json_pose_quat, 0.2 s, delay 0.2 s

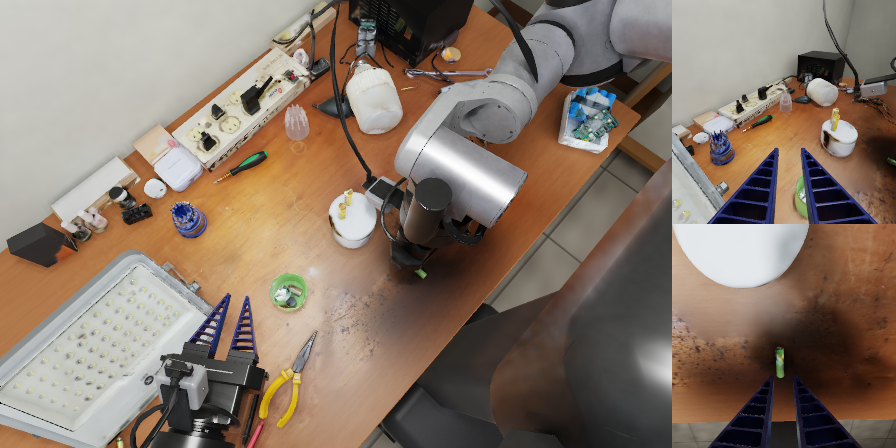R 189 -19 61, 1 0 -100, 2 -100 0, 21. L 308 242 187, 58 -80 -15, -81 -59 1, 24. Camera 154 213 720, 24 -25 -94, -71 -70 0
{"right": {"position": [0.189, -0.019, 0.061], "rotation": [0.001, 1.000, 0.008, 0.005], "gripper": 0.021}, "left": {"position": [0.308, 0.242, 0.187], "rotation": [0.297, 0.678, -0.342, 0.579], "gripper": 0.024}}

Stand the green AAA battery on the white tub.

{"right": {"position": [0.184, -0.015, 0.047], "rotation": [0.003, 1.000, 0.003, -0.002], "gripper": 0.020}, "left": {"rotation": [0.298, 0.678, -0.342, 0.579], "gripper": 0.023}}
